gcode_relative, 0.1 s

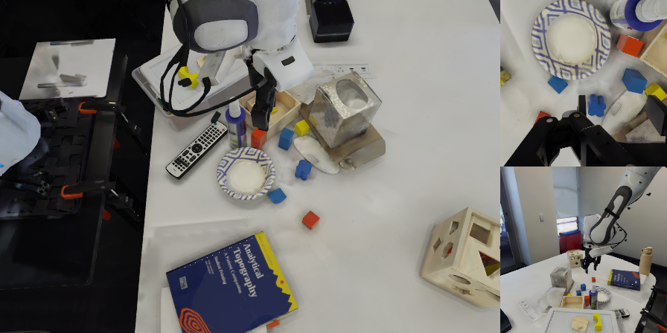R 554 4 222, 3 -2 -100, 34 94 -1, 62. Camera 493 -391 783, 3 44 -90, 100 -8 -1

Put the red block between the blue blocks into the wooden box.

G91 G1 X6.2 Y-11.3 Z-5.0 A0.3 B0.0 C-1.8 S60.8
